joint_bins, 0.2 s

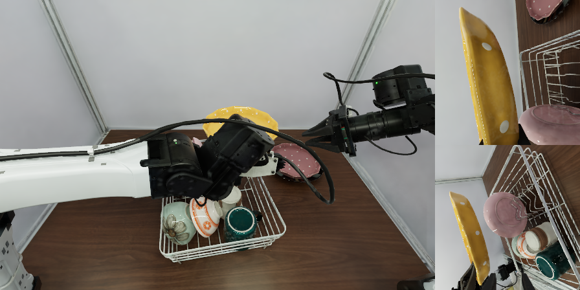R joints 11 74 72 -44 -43 60, 303 -223 285, 37 77 -52, -30 -43 -85, 21. L joints -73 109 100 -31 -51 57, 270 -35 279, 89 -24 -40, -39 9 -92, 16. Camera -87 5 582, 77 0 -63, 0 -100 0

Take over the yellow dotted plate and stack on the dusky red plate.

133 129 126 138 128 133 57 128 128 128 128 128 128 0
